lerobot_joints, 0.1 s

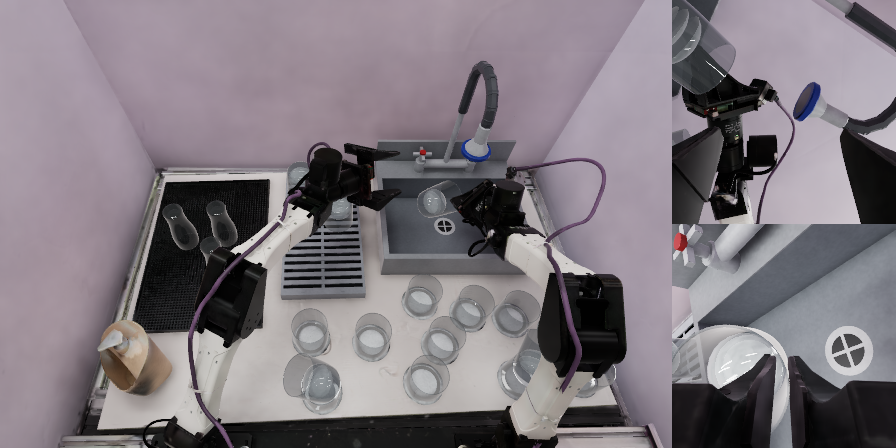R joints -2 109 72 9 -6 43, 541 -274 134, 88 9 -46, -26 -72 -64, 9. L joints -28 134 113 7 26 -111, 537 -93 246, 57 -80 -21, 47 10 87, 85. Camera -85 46 934, 57 -1 -82, 0 -100 1
{"right_j1.pos": -1.5, "right_j2.pos": 109.5, "right_j3.pos": 72.3, "right_j4.pos": 9.5, "right_j5.pos": -5.9, "right_j6.pos": 42.7, "right_grip.pos": 10, "left_j1.pos": -27.9, "left_j2.pos": 133.6, "left_j3.pos": 113.1, "left_j4.pos": 7.0, "left_j5.pos": 26.3, "left_j6.pos": -110.7, "left_grip.pos": 100}

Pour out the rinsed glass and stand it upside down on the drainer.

{"right_j1.pos": -1.2, "right_j2.pos": 102.5, "right_j3.pos": 63.0, "right_j4.pos": 26.6, "right_j5.pos": -13.2, "right_j6.pos": 55.1, "right_grip.pos": 0, "left_j1.pos": -27.9, "left_j2.pos": 133.6, "left_j3.pos": 113.1, "left_j4.pos": 7.0, "left_j5.pos": 26.3, "left_j6.pos": -110.7, "left_grip.pos": 100}
